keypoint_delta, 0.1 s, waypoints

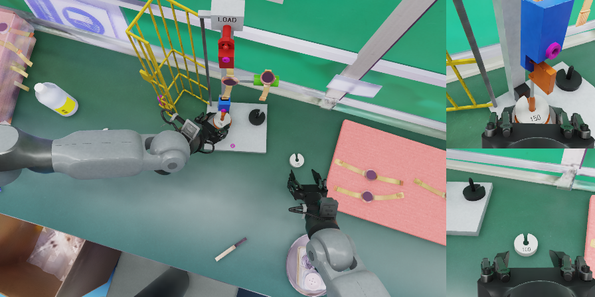R 241 945 157, -1 71 70, 100 -1 2, 64. L -5 938 322, 44 70 56, 78 1 -62, 55. Camera 997, 0 97 24, 100 0 0

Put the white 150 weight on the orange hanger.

R497518524495500500504500500 L496493494514501488485501512
